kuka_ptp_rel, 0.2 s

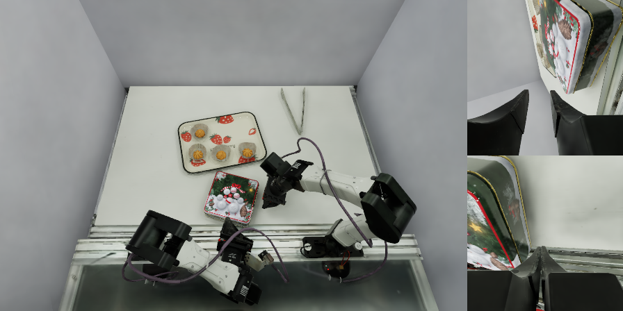R joints 46 83 46 -39 -7 65, 145 -74 51, 8 26 -96, -29 -92 -27, 0. L joints -115 105 59 -73 -69 -29, 54 59 127, 92 -23 -31, -29 12 -95, 24. Camera -169 45 952, 50 -1 -86, -1 -100 0

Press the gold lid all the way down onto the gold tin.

R: PTP_REL {A1 0.44, A2 1.64, A3 -0.59, A4 2.60, A5 0.28, A6 0.79}
